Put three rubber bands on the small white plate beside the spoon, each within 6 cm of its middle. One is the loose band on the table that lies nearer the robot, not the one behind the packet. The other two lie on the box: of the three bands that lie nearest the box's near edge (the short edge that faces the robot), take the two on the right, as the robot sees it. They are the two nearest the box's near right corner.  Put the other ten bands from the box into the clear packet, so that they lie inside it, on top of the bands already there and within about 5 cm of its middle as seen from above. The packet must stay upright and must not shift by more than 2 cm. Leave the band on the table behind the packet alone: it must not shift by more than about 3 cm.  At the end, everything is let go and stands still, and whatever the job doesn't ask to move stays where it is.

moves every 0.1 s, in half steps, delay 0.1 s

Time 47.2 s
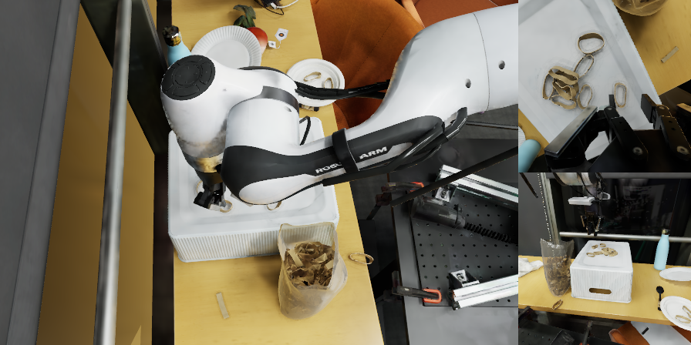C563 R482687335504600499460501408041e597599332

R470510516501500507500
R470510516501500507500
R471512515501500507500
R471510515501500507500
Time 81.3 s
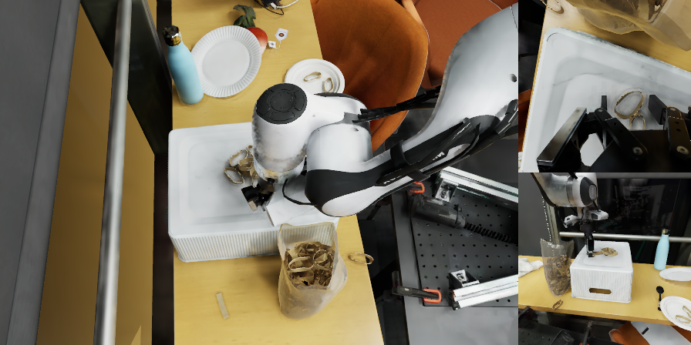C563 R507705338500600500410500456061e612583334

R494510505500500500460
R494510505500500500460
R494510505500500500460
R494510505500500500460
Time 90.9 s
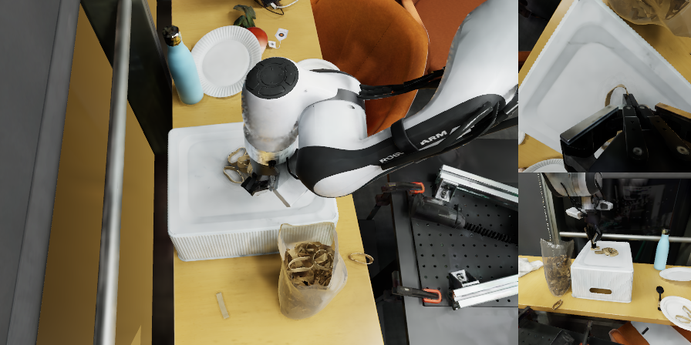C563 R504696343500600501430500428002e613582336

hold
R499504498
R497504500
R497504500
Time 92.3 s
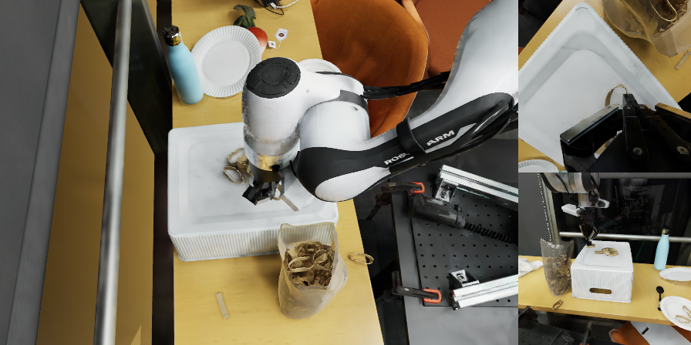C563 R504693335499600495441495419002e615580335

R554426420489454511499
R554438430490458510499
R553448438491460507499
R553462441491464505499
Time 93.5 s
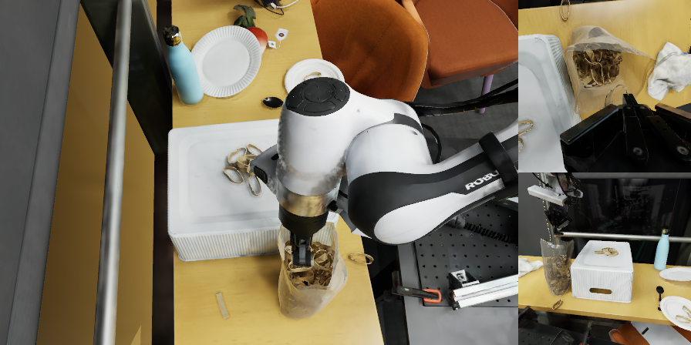C563 R517679300500596473499473404002e627572330

R524564479496480501499
R511576491498490501499
R502584496
R496586498
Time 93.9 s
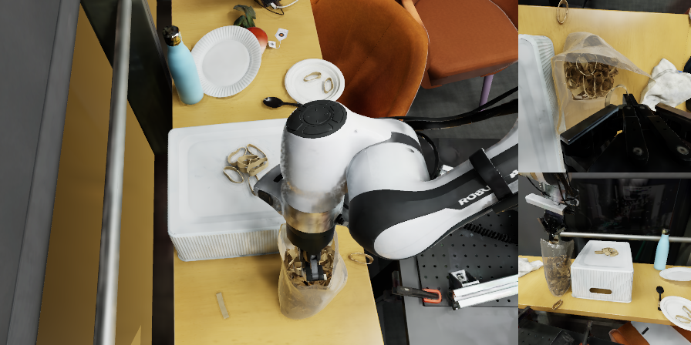C563 R521687296505595471509470405002e625573330

R494586499
R496576501
R496564501502500506499
R496542501505500506499
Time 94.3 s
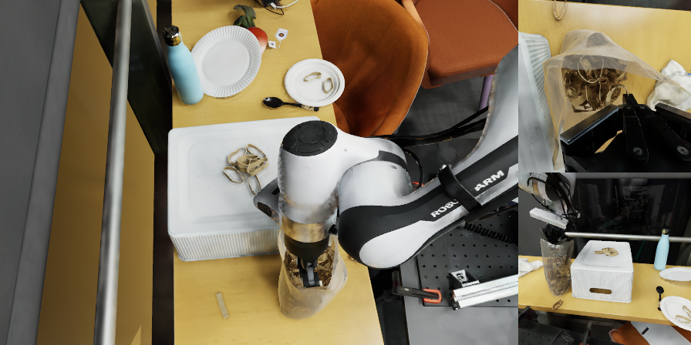C563 R521699296505595469508469405002e620577332

R497524502505500506499
R497510502505500506499
R498504504505500506499
R498504504505500506514
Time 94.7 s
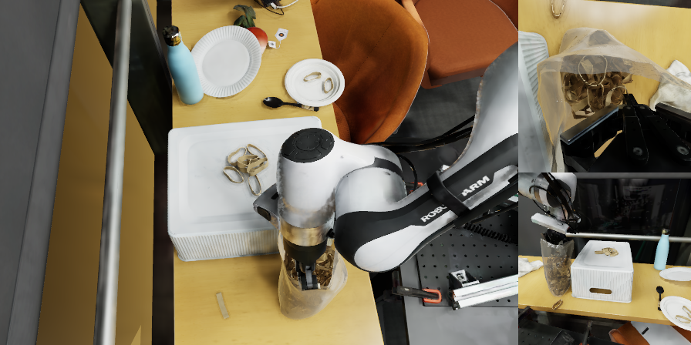C563 R520702295505595468508468406002e618578332

R498504504505500506506
R501504504505498503500
R504502505505498503495
R504500505
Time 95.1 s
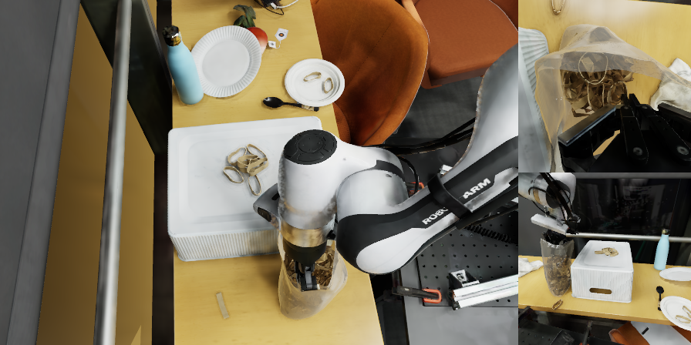C563 R520703295503595469509469405007e618578332

R505498503
R505496503
R504494502
R501494502
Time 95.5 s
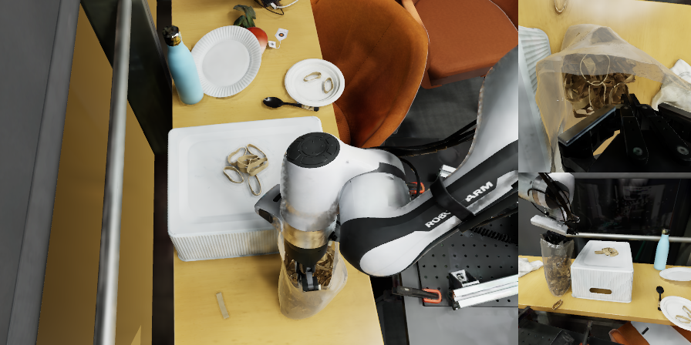C563 R520703296503596470510470405007e618578332

R501496502
hold
R504482502
R507462502
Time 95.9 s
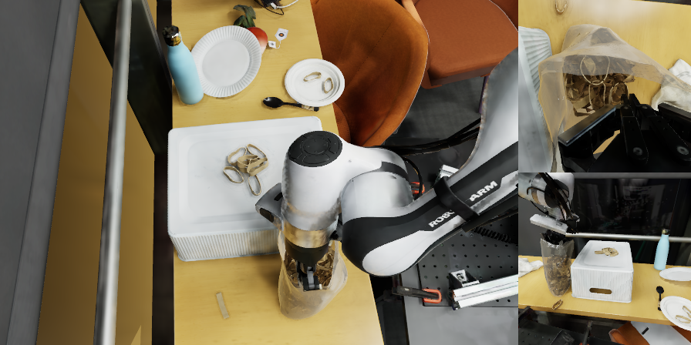C563 R520702296502596471510471405007e619577331

R505432506503504498500
R507408509506506498500
R498396517515514496500
R486396524523522497500
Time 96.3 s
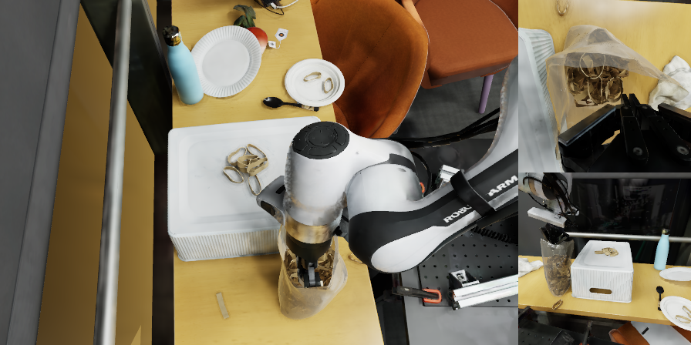C563 R520694297500596473508473404007e623575330

R465406530528526496500
R449418532531528494500
R437430537531530494500
R428438538531530491500
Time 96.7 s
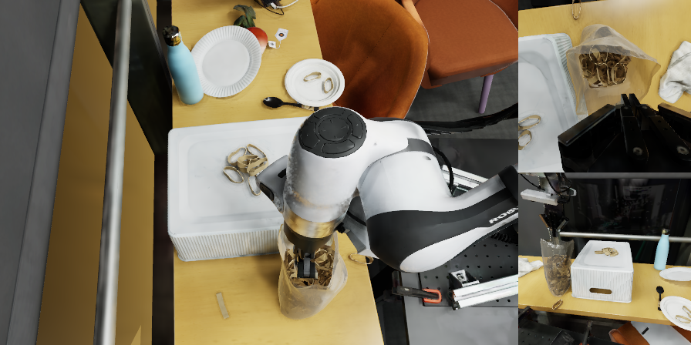C563 R516679301497599489496488401007e628572328

R441462526521522491500
R456488512509514493500
R470508503501506492500
R480516503500504490500
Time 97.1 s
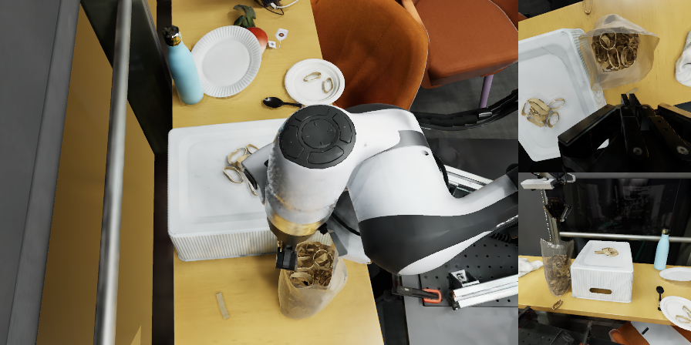C563 R510671305496600500485499401007e626573327

R484514502501502492500
R484510500499500493500
R485506497
R486500498
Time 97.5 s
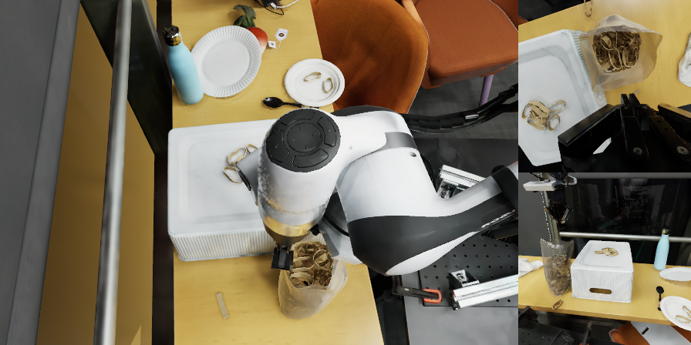C563 R509673305499600500484500401007e623574327

R490496500
R494494499
R500494500
R504496499
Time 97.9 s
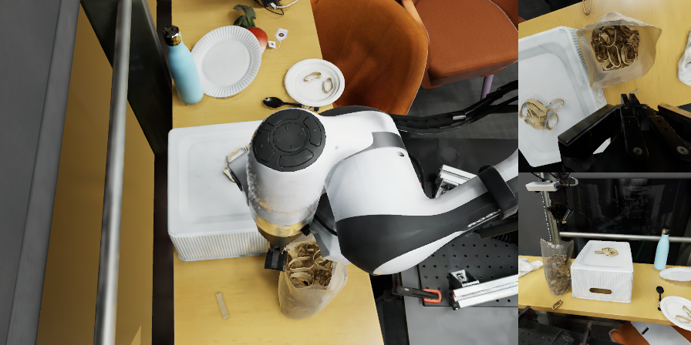C563 R507674305500600500483500401007e621576327

R504500499
R506500501
R506500501
R504500502
R504500502
R504500502
R506500501
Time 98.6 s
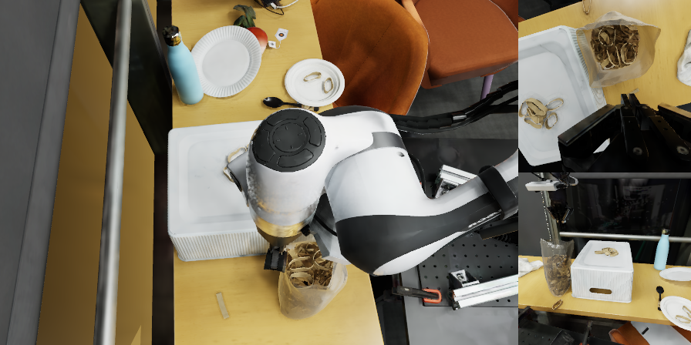C563 R507673305500600500484500401007e621576327

R506500501
R485520562497516500500e489506511
R453564699497550500500e458530540
R454562688497548500500e458530538
R442596776496570501500e434554559
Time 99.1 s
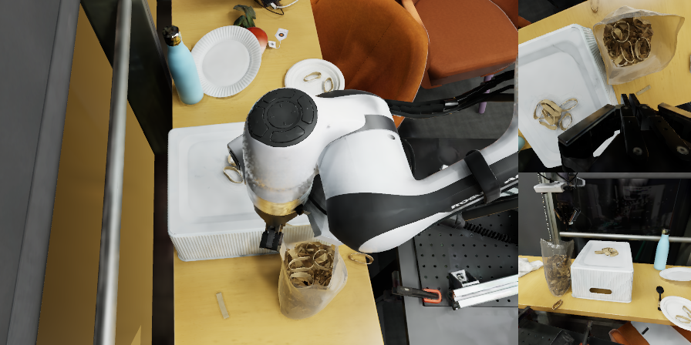C563 R506676319501600501474501403007e620576329

R452576685495552504500e442548543
R454570675497550505500e444550542
R460544592497532505500e459538525
R463524537497520505500
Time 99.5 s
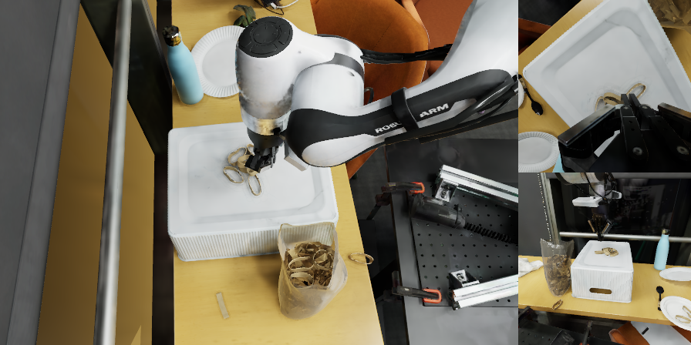C563 R504687354502600501450502413007e615581336

R464510500497512505500
R468504485497508505500
R472504487497508505500
R475506487497506505500
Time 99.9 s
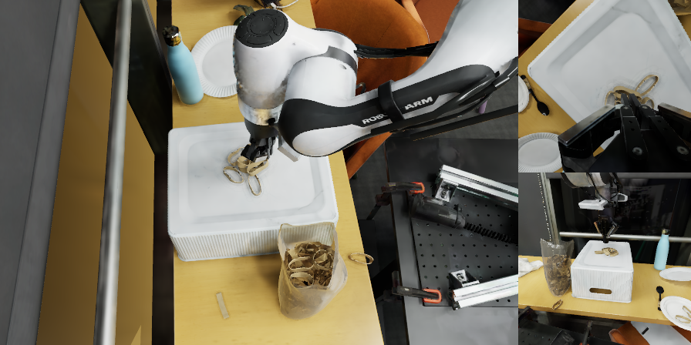C563 R502688358502600501447502415007e613583337

R478508492498506504500
R483508495
R490506497
R494502499
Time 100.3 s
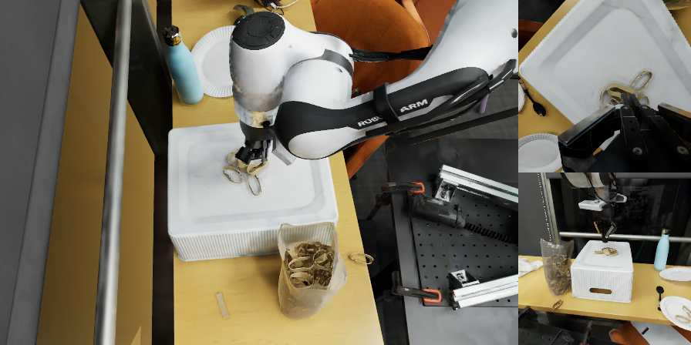C563 R500689356500600501444500417007e611584337

hold
R501496502
R503496500
R504498499
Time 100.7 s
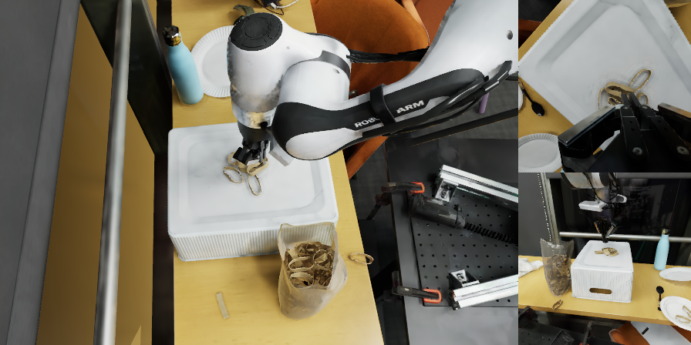C563 R499689356500600500444500417007e611584337

R506498501
R506498501
R506498501
R506498501
R506498501
R504520502499506498540
R500544503499514498540
R498564504499516498540
R495578507500514500540
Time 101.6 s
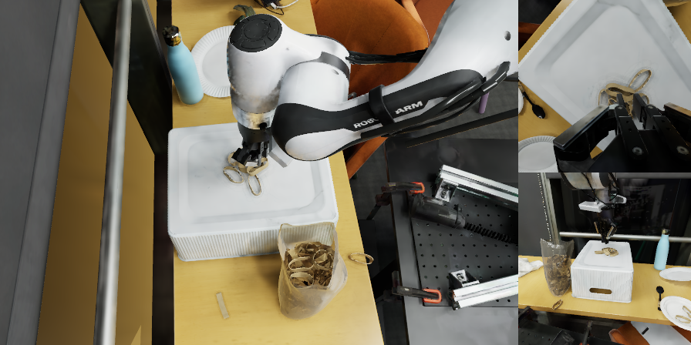C563 R499691356500600500441500419024e610585337

R495574509500508500540
R495566509501506502539
R496548508501504502530
R498534507501502502521
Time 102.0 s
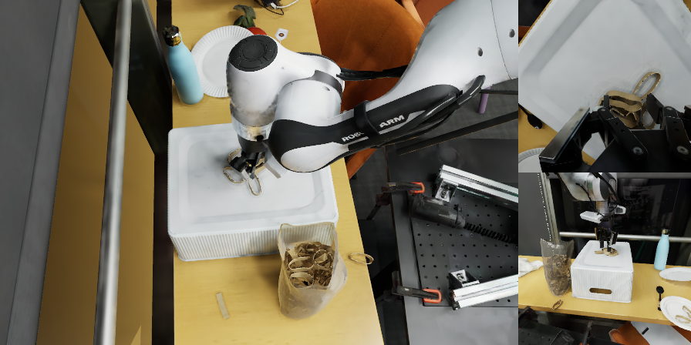C563 R498701356500600500438500422059e607588338

R499520506500502500513
R499512506
R501506504
R504502505
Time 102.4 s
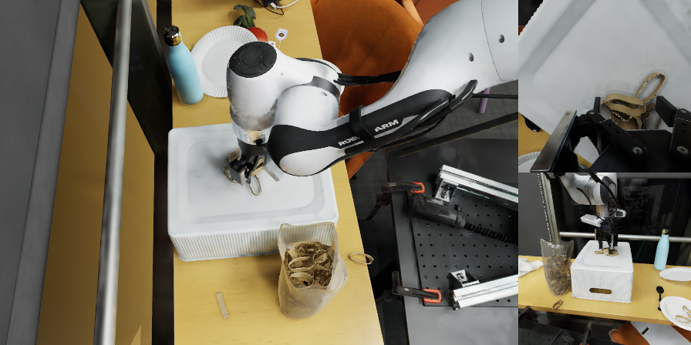C563 R498704356500600500438500422077e606590338

R504502505501500502460
R504502505501500502460
R504502505501500502460
R504502505501500502460
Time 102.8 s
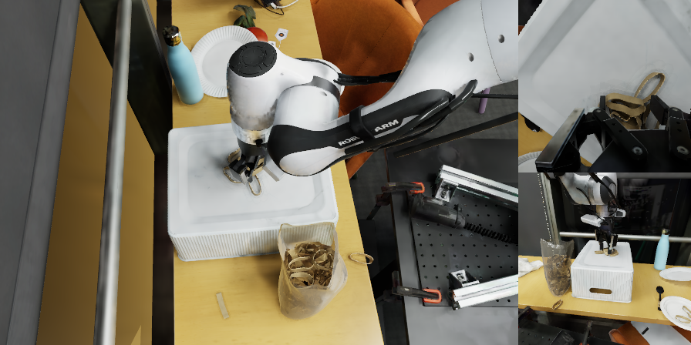C563 R498704356500600500438500422059e606590338

R504502505500500500460
R505504503500500500460
R505504503500500500460
R505502503500500500460
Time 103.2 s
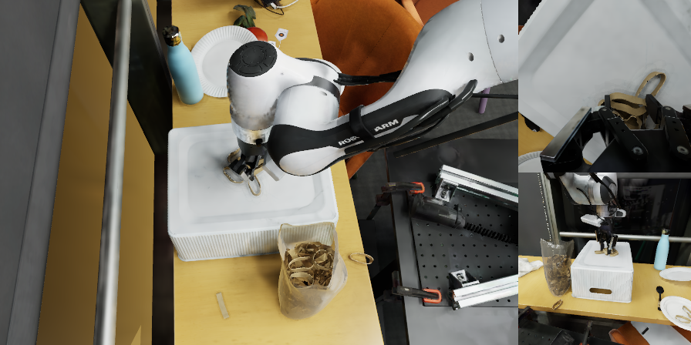C563 R498704357500600500437500422052e606590338

R505502503
R505502503
R505502503
R505502503
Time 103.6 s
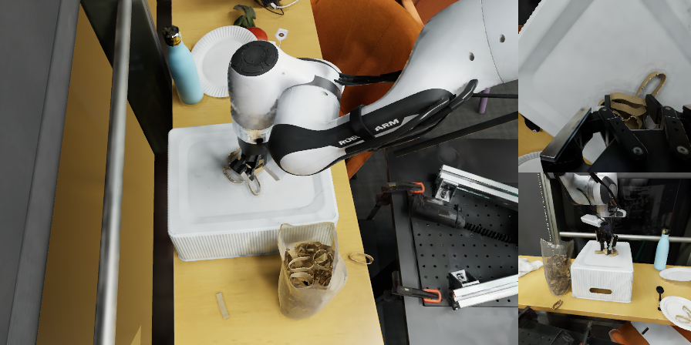C563 R498704357499600500437499422052e606589338

R504486502
R504472502
R504446499
R503420495
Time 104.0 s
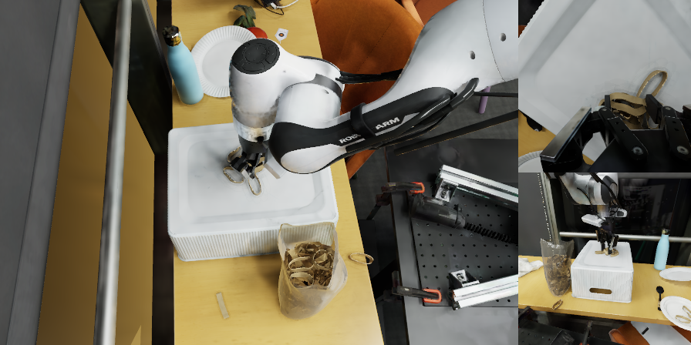C563 R498703358499600500437500423052e606589338

R503428490
R503444488
R501466489
R501484489
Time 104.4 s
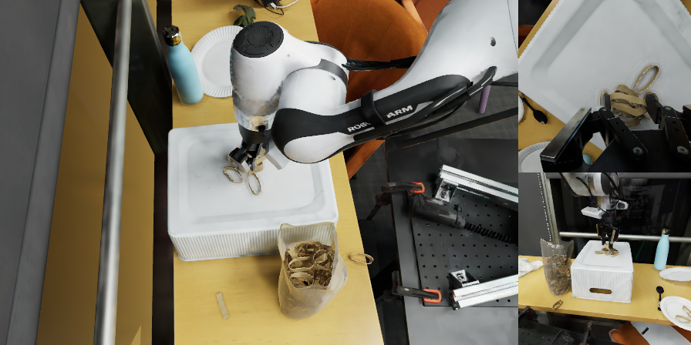C563 R498695358498600500437499423052e609586338

R501490489
R501492489
R497490490
R495490494
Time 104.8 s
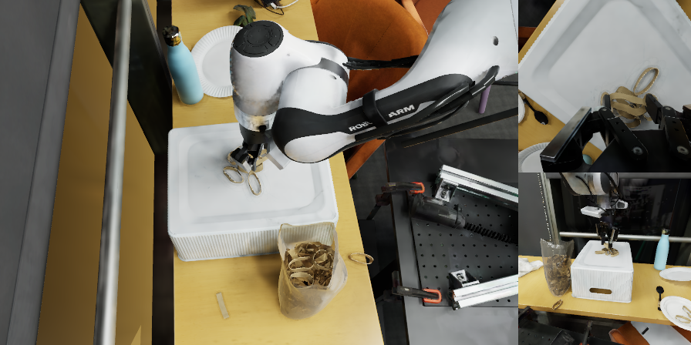C563 R499695358500600500437500422052e609586337

R492490496
R494492499
R496496501
hold
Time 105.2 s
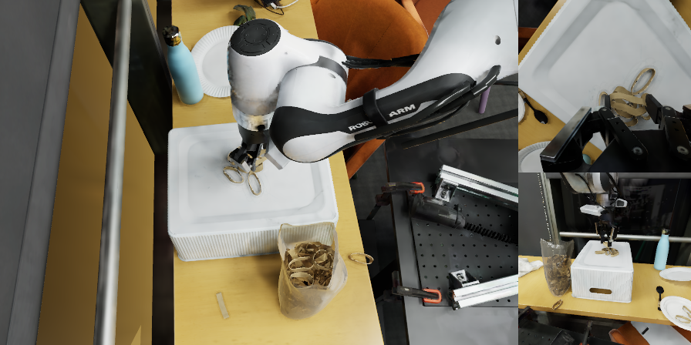C563 R499693357500600500437500422052e609586337

hold
hold
hold
hold
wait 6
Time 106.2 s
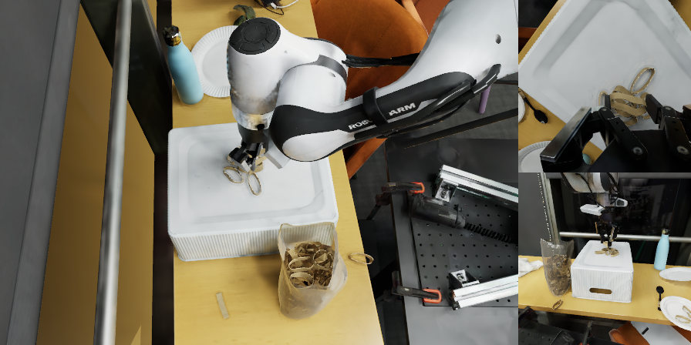C563 R499693357500600500437500422052e609586337

hold
R509486475500486500490
R519468452500472500490
R531450430501458502490
R546432419503452500490
R555428421504450499490
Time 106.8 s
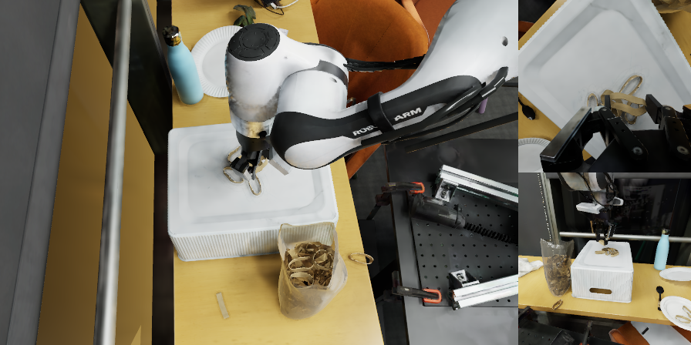C563 R498691350500600498449498414052e611584336

R561432429506452501490
R562446436507456499490
R562458443508458501490
R561470445508460501490
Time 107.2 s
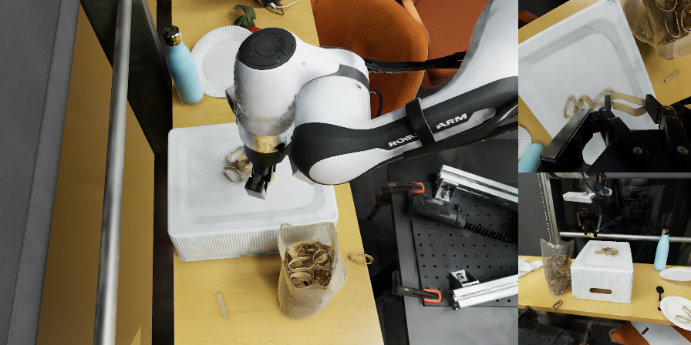C563 R503681337500600496470496405052e617579333

R560478443508462501490
R558486442508462501490
R556490441508462501490
R553492441507460502490
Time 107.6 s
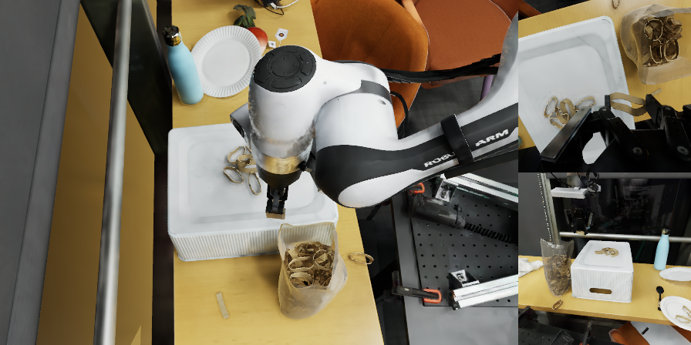C563 R509679327501600496489496401052e622575330

R551494442508460504490
R550496443508462504490
R547496443508462507490
R545504444508462507490
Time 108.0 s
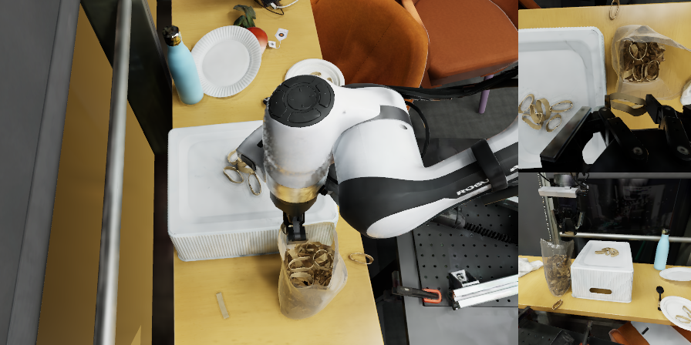C563 R514678316503600496509496400052e625573328

R542512447508460507490
R535532460506464508490
R529550472506466508490
R519566492506476508490
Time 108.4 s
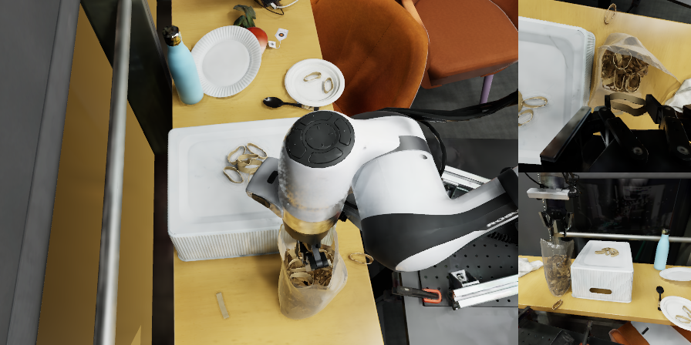C563 R519681306503600497527496404052e627572326

R512574503506486508490
R503580508506492508490
R501584507506496508490
R498576507505496506490
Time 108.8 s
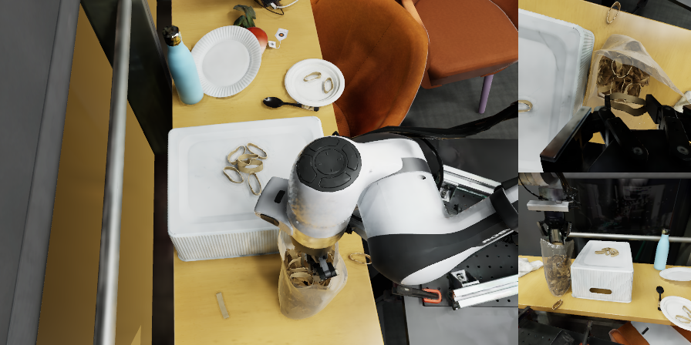C563 R522691305503600497534497406052e626573326

R498566507505498506490
R495542507505498506490
R495522509506498508490
R495508509506500508490
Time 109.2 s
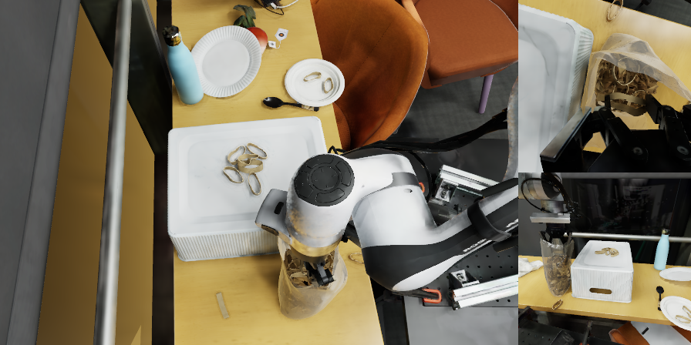C563 R522700305503600497535496406052e622575326

R495502509506500508490
R497500510506500508514
R497500510505500506506
R501502507507500505506
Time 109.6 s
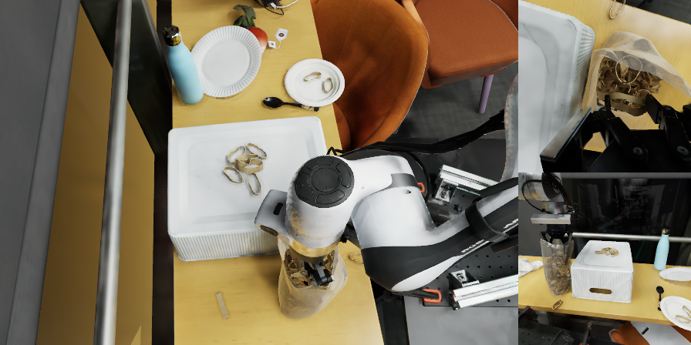C563 R521700305502600498536497407055e621576326

R504500505
R506498501
R506496501
R504494502
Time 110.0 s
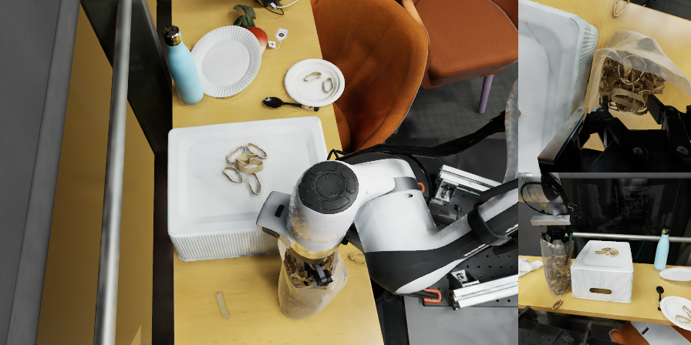C563 R521701305500600500536500407058e621575326

R502494503
R501496502
hold
hold
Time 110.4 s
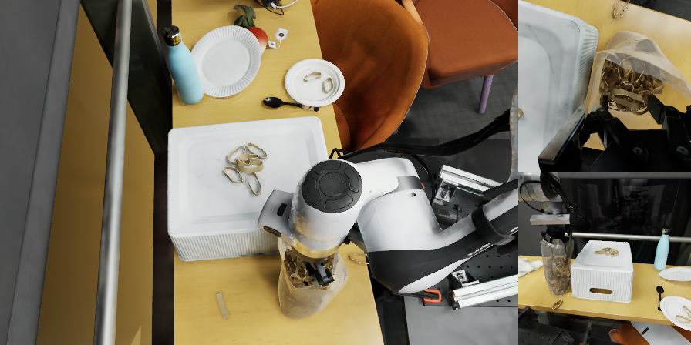C563 R521700306500600500536500407058e622575325

R503484500
R504466499
R502432499499506498500
R503404498499510498500
R483388488498522497500
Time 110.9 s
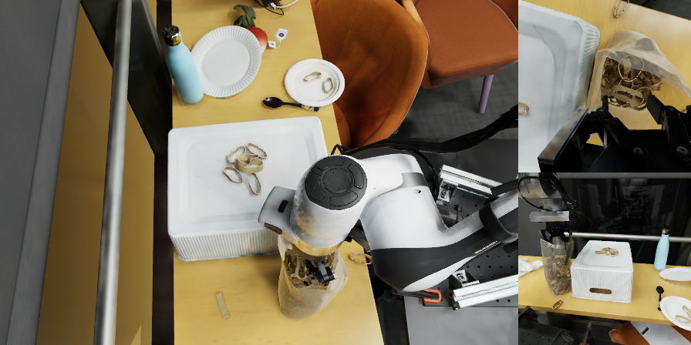C563 R521696306498600501535502406058e625574325

R462382474496532495500
R440392458493538495500
R425406450492540493500
R441444457492530493500
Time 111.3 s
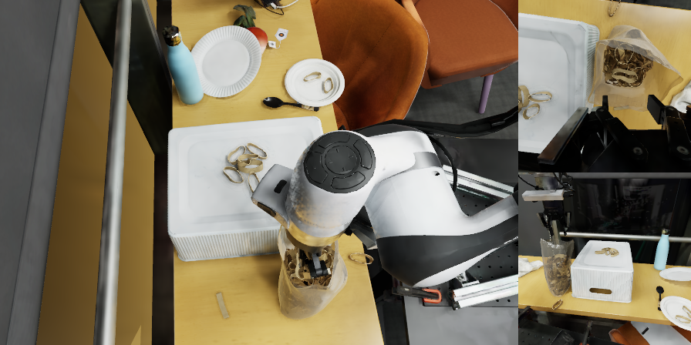C563 R516678305496600503520504402058e629571324

R457478468493518491500
R474506480493508491500
R482516486493504491500
R485514487494502492500
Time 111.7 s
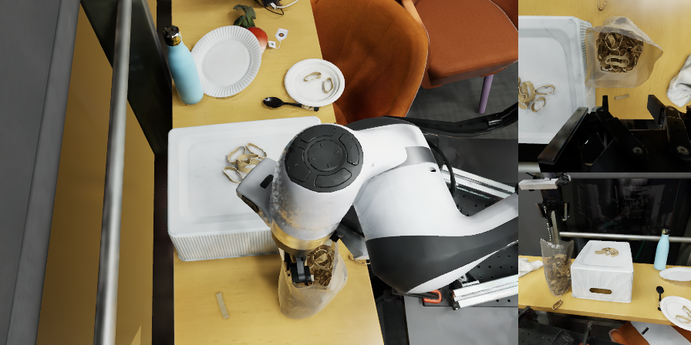C563 R512672302496600503511503401058e627572324

R487508487494502492500
R487504487495502494500
R487498490
R489494493
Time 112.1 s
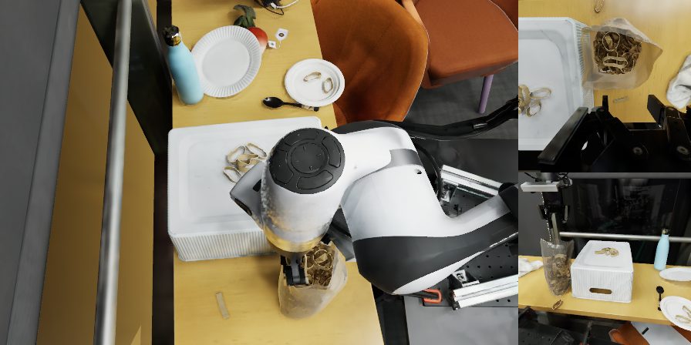C563 R511674301500600501510501400058e624574324

R495494497
R500494500
R504498502
R504498502
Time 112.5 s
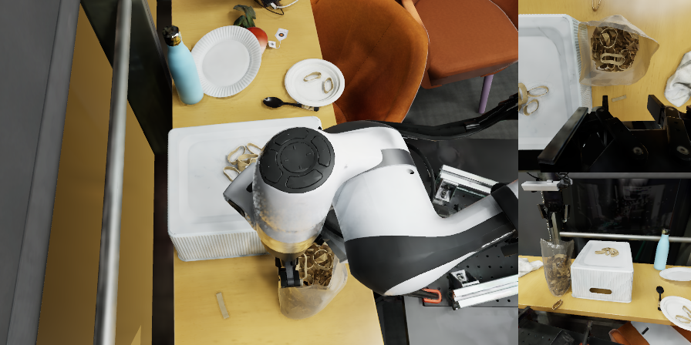C563 R509673300500600500509500400058e622575324

R504500502
R504500502
R504500502
R504500502
R504500502
R504500502
R504500502
R503502508500504500500e504498502
R494508525498516501500e497502505
R483516549498536501500e487506510
R470526575497558500500e477514516
R457536597497578500500e466522522
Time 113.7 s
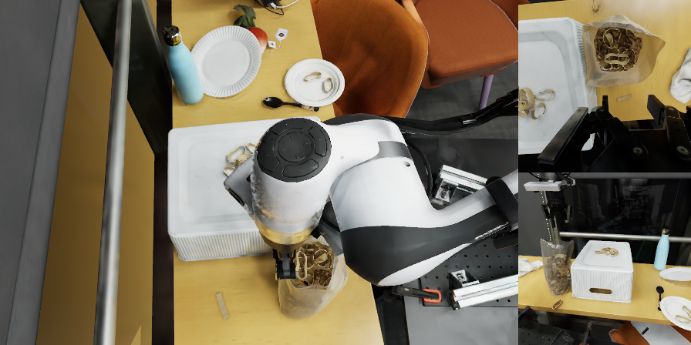C563 R509674304501600500500500400058e622575324

R445548614497592500500e453532527
R436554626497602502500e445540530
R431558633498606504500e442544533
R434556633499604506500e442546533
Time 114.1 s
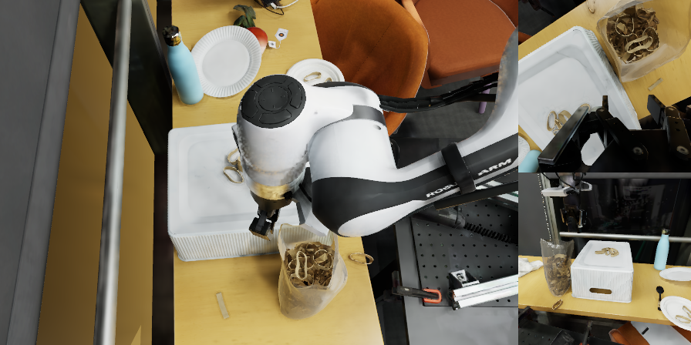C563 R505679323502600500456501410058e618578328

R441552625501598504500e443546532
R448546609501588504500e451544528
R454538587501572504500e457538523
R460528556501552504500e465532517
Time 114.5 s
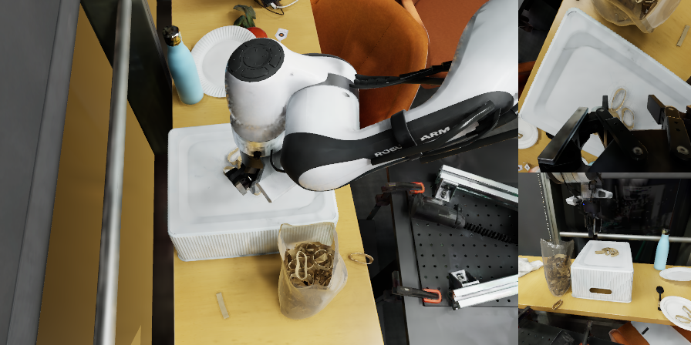C563 R500686342502600501420502441058e613582332

R465520527499530506500e474524513
R469512509498516504500
R473508501498510504500
R474506500498508504500
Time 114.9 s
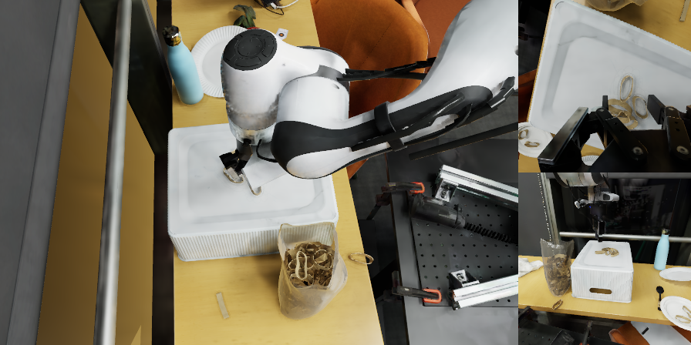C563 R498688348502600501412502453058e610584333

R477508500498506504500
R480508500498504504500
R483510501
R486508501
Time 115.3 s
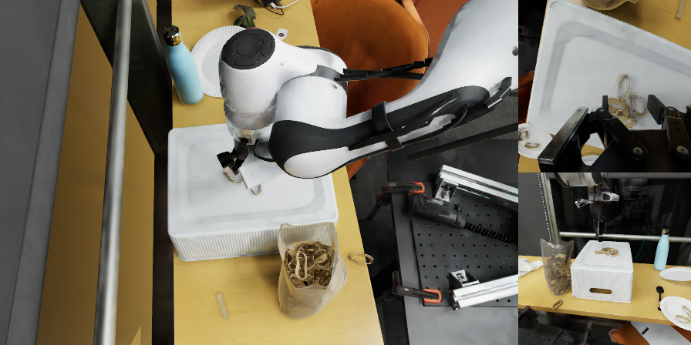C563 R497688348501600501411501455058e610585333

R490504500
R494500499
hold
hold
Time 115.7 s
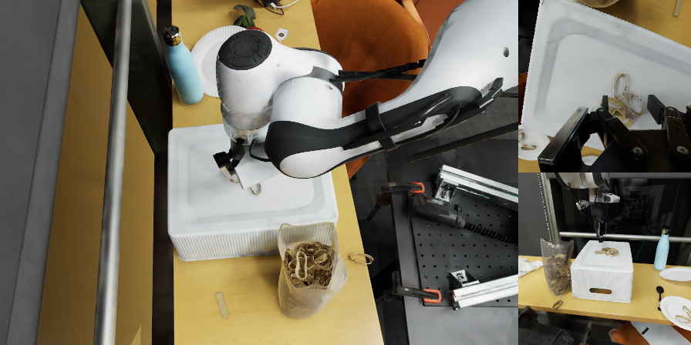C563 R495689348500600500410500456058e609586334

R504498499
R504498499
R504498499
R504498499
R504498499
R506500501
R506500501
R506518501500500500489
R504538502500500500489
